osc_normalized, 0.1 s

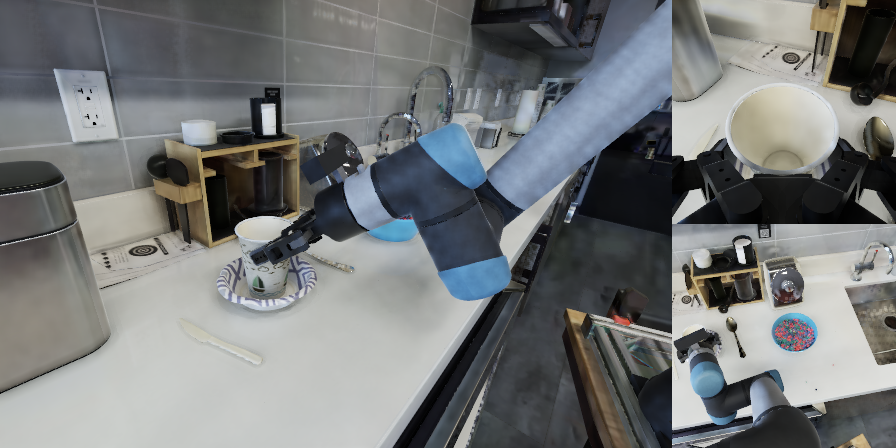R 618 114 244, 82 7 -57, 9 -100 0, 79. Camera 363 477 476, 36 -84 -41, -91 -41 5

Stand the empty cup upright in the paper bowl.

[0.000, 0.000, -0.008, -0.005, 0.003, 0.000, -0.99]
